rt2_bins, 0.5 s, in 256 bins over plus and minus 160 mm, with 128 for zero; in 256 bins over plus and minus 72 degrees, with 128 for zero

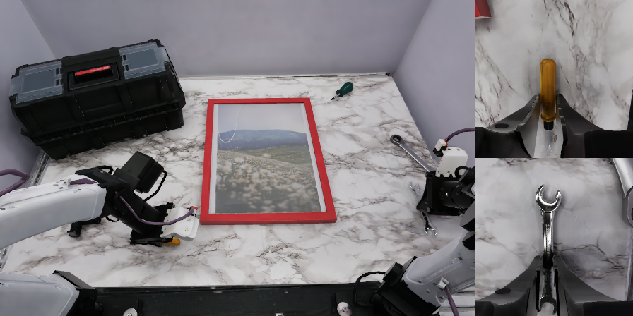R 236 -480 18, 57 -2 -82, -6 -100 -2, 10. L 163 169 26, -6 -45 -89, -99 15 -1, 17. Camera -115 0 707, 60 -1 -80, -3 -100 -1

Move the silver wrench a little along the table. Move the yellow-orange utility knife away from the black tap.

0 128 127 127 128 128 128 99 128 128 128 128 128 128 105
